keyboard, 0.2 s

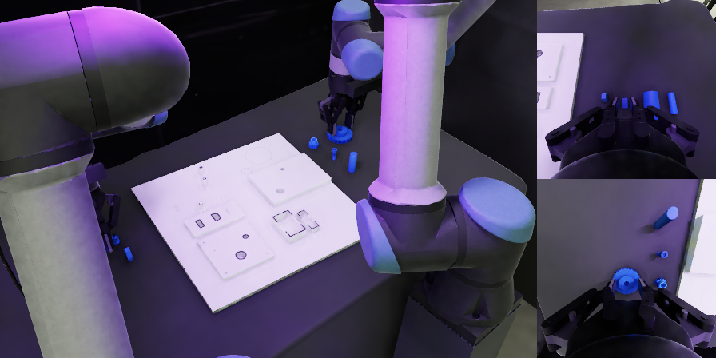R 173 800 1130, 0 100 0, -82 0 -57, 44. L -319 792 731, 25 88 -40, -85 0 -53, 24. Camera 835, 0 65 76, 100 0 0

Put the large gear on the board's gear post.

R> r1 L> w1 x1
